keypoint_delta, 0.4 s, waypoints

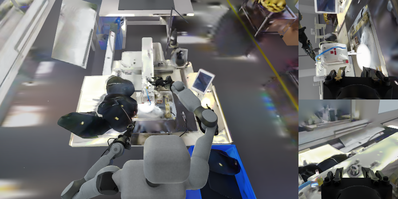R 18 1145 900, -69 44 57, 64 1 77, 49. L -110 1225 511, 37 42 83, -17 91 -39, 44. Camera 1441, 1 86 52, 100 -1 0

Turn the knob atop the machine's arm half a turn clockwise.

R501509526489499468479498486 L500500500499504499501495502
